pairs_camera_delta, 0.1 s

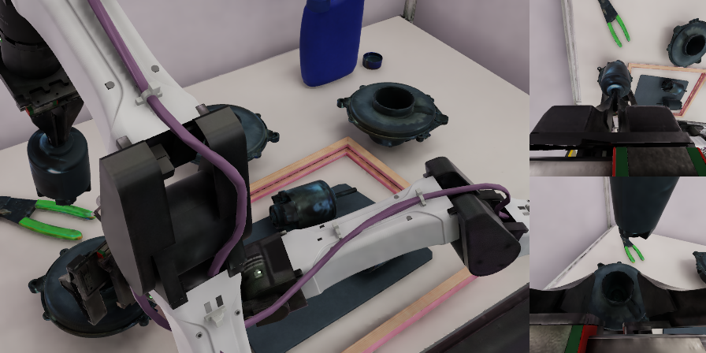R -212 97 753, -83 -34 43, 55 -58 60, 88. L -232 -53 668, -28 42 86, 77 -44 47, 8. Camera 705, 0 -73 -68

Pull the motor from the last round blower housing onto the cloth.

R: position x=+17 y=-19 z=-35 rotation rx=-0.7 ry=-2.5 rz=+1.2 grip=+1 | L: position x=-1 y=+0 z=+0 rotation rx=-0.2 ry=+0.0 rz=-0.1 grip=-8
